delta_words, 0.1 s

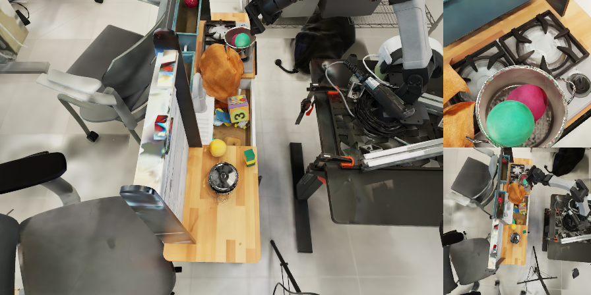R 135 726 860, -54 74 40, 59 0 81, 74. Camera 1033, 0 89 45, 100 0 0

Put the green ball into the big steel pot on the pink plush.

R right 8 up 11 near 5 tipnear 1 tipright 1 close 1
